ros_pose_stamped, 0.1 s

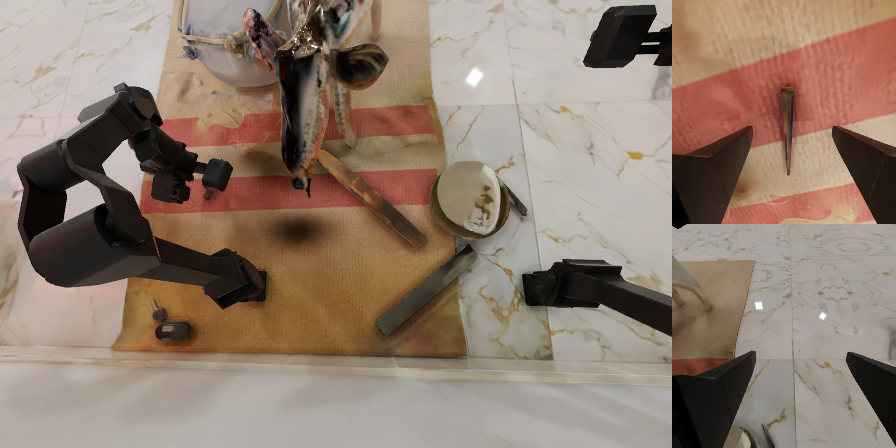R 352 -310 274, 75 -1 -67, -1 -100 0, 86. L 239 429 34, -2 -1 -100, 25 97 -1, 73. Camera 5 80 619, 22 7 -97, 1 -100 -6
right_pose: {position: {x: 0.3524, y: -0.3103, z: 0.2740}, orientation: {x: 0.913, y: -0.006, z: 0.409, w: 0.002}}
right_gripper: {position: 0.0860}
left_pose: {position: {x: 0.2393, y: 0.4295, z: 0.0342}, orientation: {x: -0.124, y: -0.992, z: 0.004, w: 0.010}}
left_gripper: {position: 0.0734}

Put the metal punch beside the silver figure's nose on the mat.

right_pose: {position: {x: 0.3525, y: -0.3101, z: 0.2743}, orientation: {x: 0.913, y: -0.006, z: 0.409, w: 0.002}}
left_pose: {position: {x: 0.2425, y: 0.4283, z: 0.0314}, orientation: {x: -0.124, y: -0.992, z: 0.004, w: 0.010}}
left_gripper: {position: 0.0616}
